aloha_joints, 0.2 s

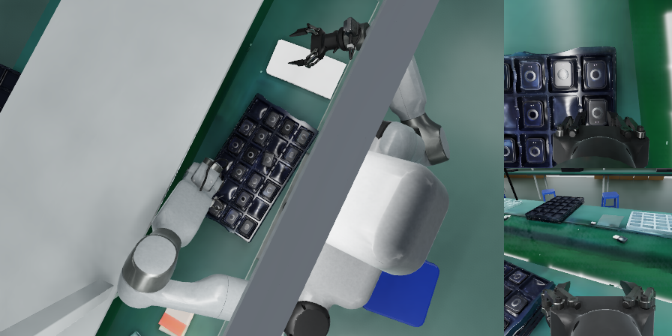R joints 83 -73 -87 115 5 -30 -78, 299 -452 202, 75 32 -58, 37 -93 -3, 89. L joints 133 83 -65 -105 99 -35 -11, 353 28 88, 0 0 -100, 99 -14 0, 39. Camera 208 25 1480, 3 -6 -100, -90 -43 0
[2.317, 1.444, -1.136, -1.838, 1.734, -0.611, -0.187, 0.43, 1.455, -1.280, -1.511, 2.009, 0.088, -0.530, -1.362, 1.00]

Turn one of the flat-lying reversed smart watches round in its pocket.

[2.305, 1.440, -1.142, -1.846, 1.733, -0.617, -0.193, 0.32, 1.455, -1.280, -1.511, 2.009, 0.088, -0.530, -1.362, 1.00]
